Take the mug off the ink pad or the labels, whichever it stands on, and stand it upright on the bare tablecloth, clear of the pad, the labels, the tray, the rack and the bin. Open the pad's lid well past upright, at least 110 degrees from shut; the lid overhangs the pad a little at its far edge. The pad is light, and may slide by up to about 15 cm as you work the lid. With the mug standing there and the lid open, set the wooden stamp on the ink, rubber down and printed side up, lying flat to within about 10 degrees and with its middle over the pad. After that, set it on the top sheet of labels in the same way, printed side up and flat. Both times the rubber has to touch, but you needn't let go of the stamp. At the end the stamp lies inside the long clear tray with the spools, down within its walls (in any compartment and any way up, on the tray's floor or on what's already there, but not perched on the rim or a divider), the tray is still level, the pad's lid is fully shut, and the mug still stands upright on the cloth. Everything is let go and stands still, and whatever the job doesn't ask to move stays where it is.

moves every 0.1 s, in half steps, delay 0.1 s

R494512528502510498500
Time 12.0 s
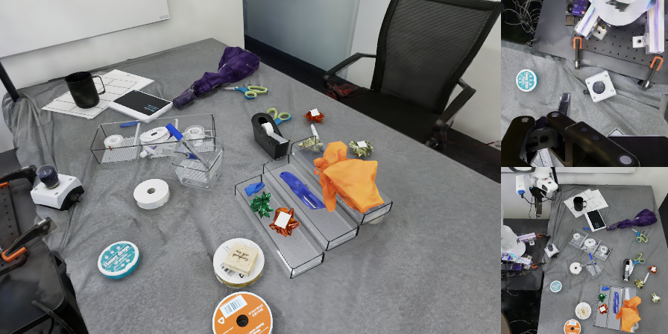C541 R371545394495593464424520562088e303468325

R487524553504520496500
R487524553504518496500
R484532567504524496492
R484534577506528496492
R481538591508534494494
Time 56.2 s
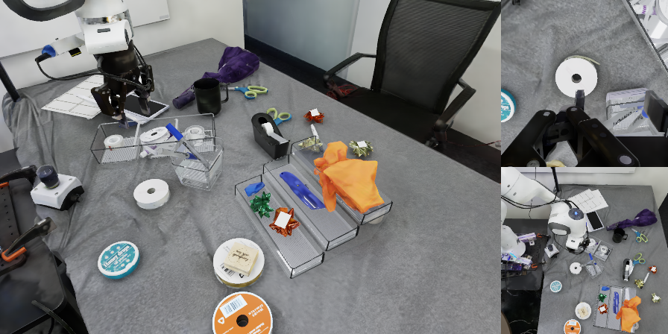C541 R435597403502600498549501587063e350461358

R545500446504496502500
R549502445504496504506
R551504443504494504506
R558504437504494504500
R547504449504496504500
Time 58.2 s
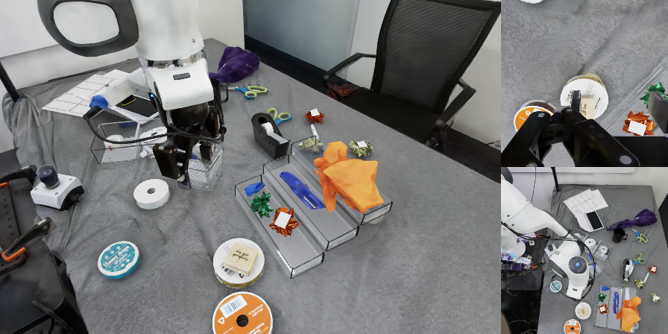C541 R474597356503600497544501590072e372469356

R551506453506496504500
R549522455508496504500
R547540457508494504500
R551552455508494504500
R542546466506494504500
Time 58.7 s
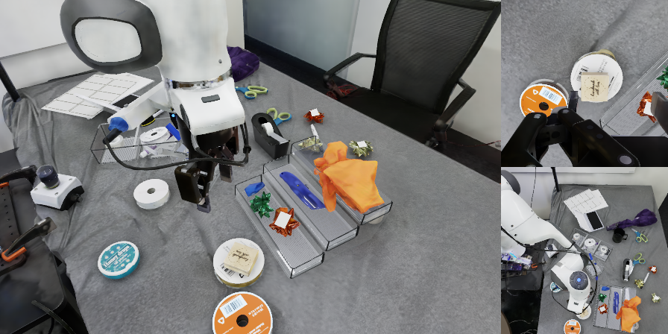C541 R483600345502600497542502591074e379474355

R533558478506496504500
R524564493508496502500
R520566501508498500500
R518562501508498498500
R518554503508498498500
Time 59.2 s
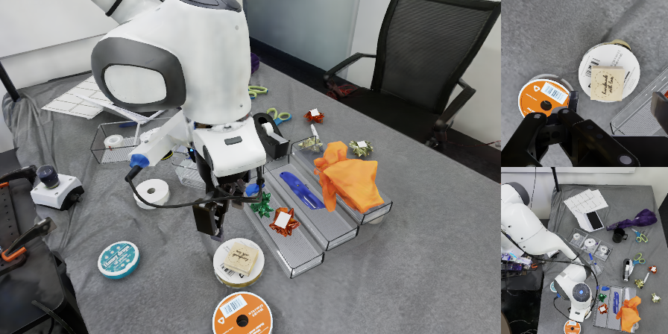C541 R487611340500600496541504591074e388481354

R516542505508498498500
R514532507508498498500
R512524509508498498500
R510520509510498499500
R510520509510498497500
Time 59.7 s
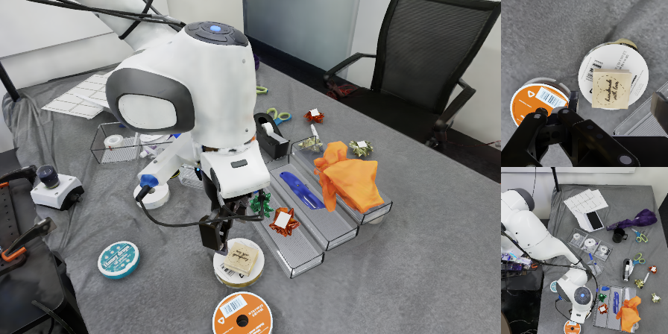C541 R488619339499600496541504591074e392485355

R510520509510498497500
R508520506508498496500
R508516508508498498500
R508508508508498498500
R507504510508498498500
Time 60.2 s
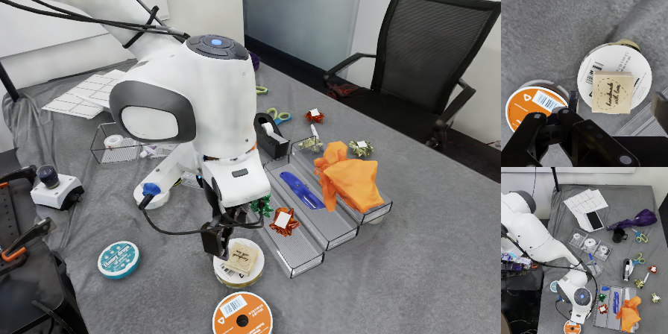C541 R488622339499600496541504591074e394487355

R508500508508500496500
R508500508508500496500
R506500508508500498500
R504500506508498498500
R502500504
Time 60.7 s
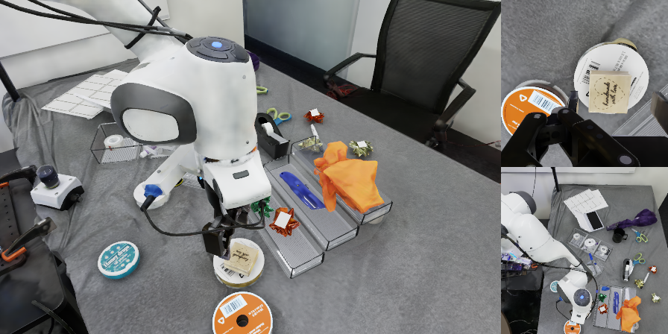C541 R489622340500600498541502591074e394487354

hold
hold
hold
hold
hold
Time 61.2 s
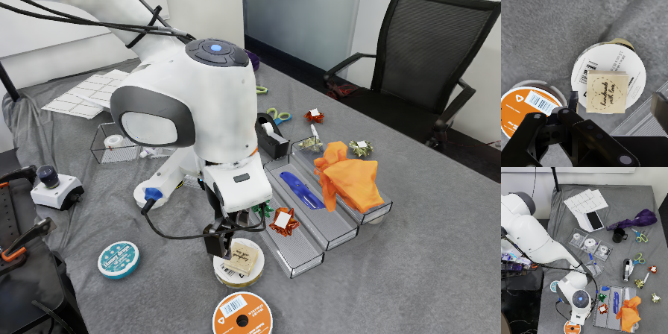C541 R489622340500600500540499592074e395488353

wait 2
R512516495498502500500
R523530489500504500500
R523532489
R521542489
R517544491
R514542495
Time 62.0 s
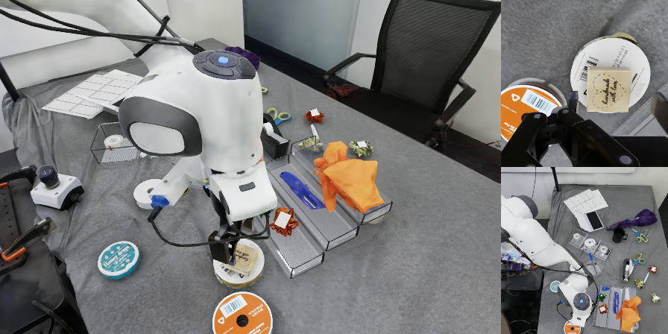C541 R491626339501600500541499591074e397491353

R512534499
R510528499
R508522498
R506522498
R506522498
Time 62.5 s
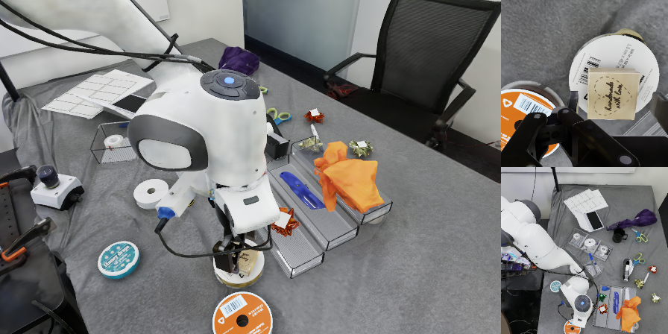C541 R492632339500600500542500591074e400494353

R506522500
R504518500
R504512500
R504508498
R504504498
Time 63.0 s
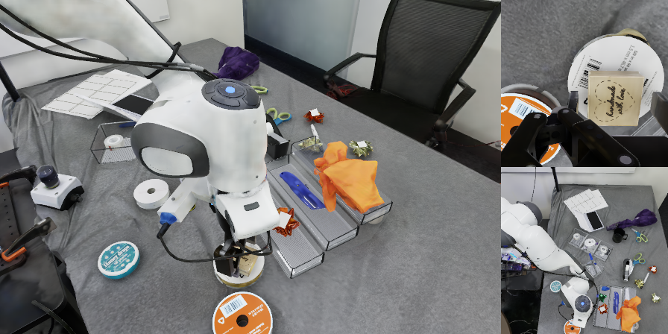C541 R492635339500600500542500591074e401496353

R504502498
R504502500
hold
hold
hold
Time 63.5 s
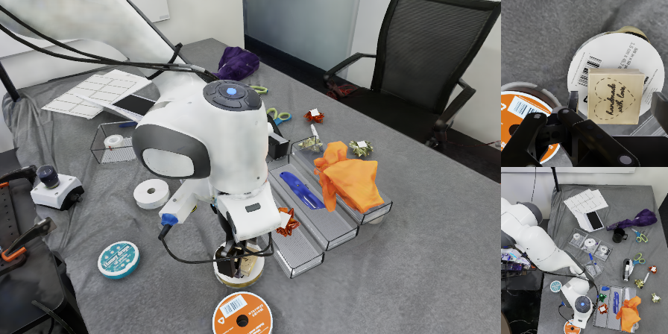C541 R493635339501600500542499591074e401496353

hold
hold
hold
R498500500500500502460
R498500500500500502460
R498500500500500502460
